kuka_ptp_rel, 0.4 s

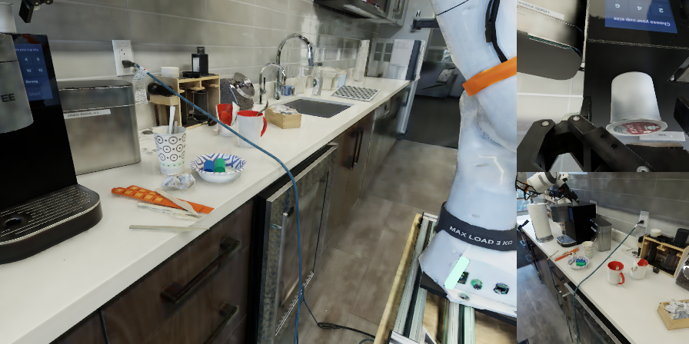R joints 20 32 17 -65 -36 131 39, 766 400 355, 66 7 -75, -12 99 -1, 78. Camera 87 641 336, 48 -78 -40, -84 -54 5

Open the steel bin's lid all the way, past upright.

PTP_REL {A1 -0.54, A2 -0.08, A3 0.63, A4 -0.19, A5 -0.25, A6 0.24, A7 0.16}
GRIP(79.7)
